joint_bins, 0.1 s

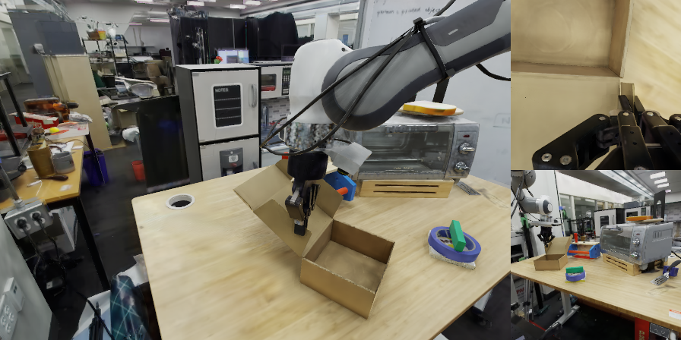R joints 5 32 27 -94 -5 121 3, 575 335 134, -14 12 -98, -44 88 17, 3. Camera 266 634 475, 76 -47 -44, -52 -85 0

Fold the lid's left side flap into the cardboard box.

125 120 130 113 131 146 124 0
